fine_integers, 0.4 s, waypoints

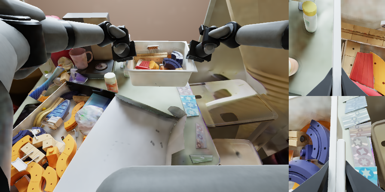R 665 -160 256, 65 22 -72, -2 -95 -30, 20. L 673 122 247, 63 -23 -74, -4 -96 27, 9. Base. Camera 63 62 608, 70 -1 -71, -1 -100 1
66456,-15986,25557,-26755,1754,-9933,2041,67349,12206,24700,27032,849,9616,867,0,0,0

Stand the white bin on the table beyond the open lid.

66995,-16895,15732,-26824,1898,-9749,0,67976,11304,15040,27105,705,9553,0,78,-52,9
